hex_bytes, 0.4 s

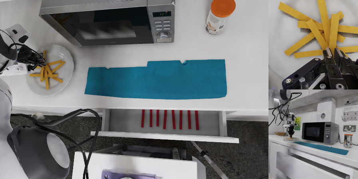R -556 672 285, -1 100 0, -100 -1 -2, 12. Camera 714, -19 96 22, 98 20 0

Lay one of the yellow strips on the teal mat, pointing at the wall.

97B2577B78027F9828FFF
